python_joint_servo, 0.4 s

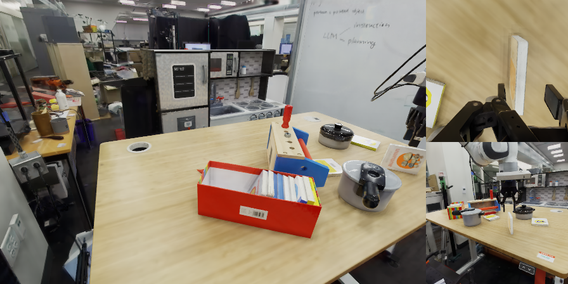R joints -21 -5 -6 -136 0 131 -62, 435 -219 115, -1 1 -100, -55 84 1, 50. Camera 249 639 392, 77 -46 -45, -51 -86 2
arm.servo_j([-0.367, -0.090, -0.100, -2.367, 0.005, 2.282, -1.076])
arm.gripper.move(0.050)

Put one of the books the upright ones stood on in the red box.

arm.servo_j([-0.369, -0.055, -0.104, -2.409, -0.001, 2.369, -1.085])
arm.gripper.move(0.049)
